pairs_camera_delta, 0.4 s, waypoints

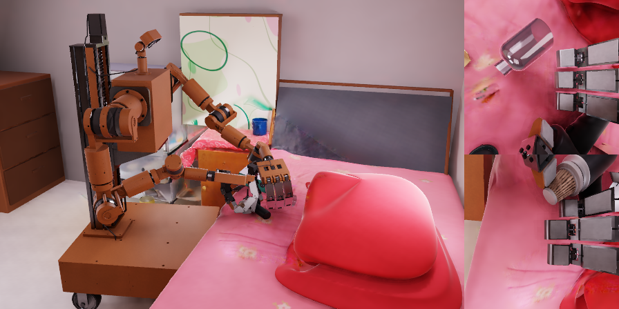R 25 226 1793, -19 97 17, -57 -25 78, 18, tips -138 -53 129, -137 -96 123, -91 -103 116, -71 -129 105. L 142 206 1862, -6 83 56, 81 37 -46, 35, tips -131 64 126, -131 103 125, -107 130 125, -83 154 113. Camera 860, 0 -94 -34

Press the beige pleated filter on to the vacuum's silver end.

R: position x=-3 y=+1 z=-1 rotation rx=+0.4 ry=-0.2 rz=-0.2 grip=-1 thumb thumb_x=+0 thumb_y=+0 thumb_z=+0 index index_x=+0 index_y=+0 index_z=+0 ring ring_x=-1 ring_y=-1 ring_z=+0 | L: position x=+0 y=+0 z=+0 grip=-1 thumb thumb_x=+0 thumb_y=+0 thumb_z=+0 middle middle_x=+0 middle_y=+0 middle_z=+0 ring ring_x=+0 ring_y=+0 ring_z=+0
